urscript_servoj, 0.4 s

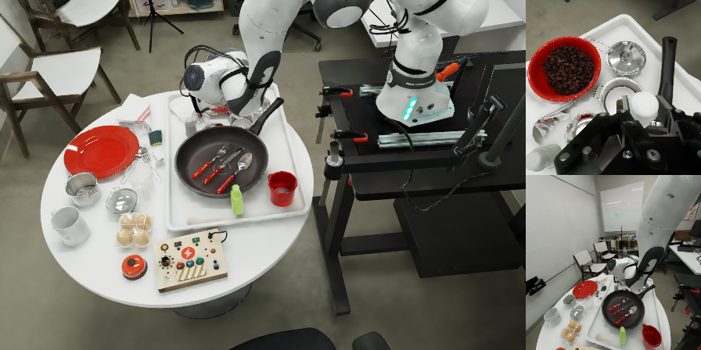R joints 27 56 -34 -113 -9 139 -48, 478 -181 162, -35 -55 -76, -84 54 -1, 38. Camera 513 874 1072, -7 -63 -78, -99 12 -1
servoj([0.4773, 0.9768, -0.5881, -1.9731, -0.1631, 2.4309, -0.8330])
rq_move(147)

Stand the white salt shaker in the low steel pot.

servoj([0.3841, 1.0650, -0.5709, -1.9361, -0.1665, 2.5172, -0.8771])
rq_move(255)
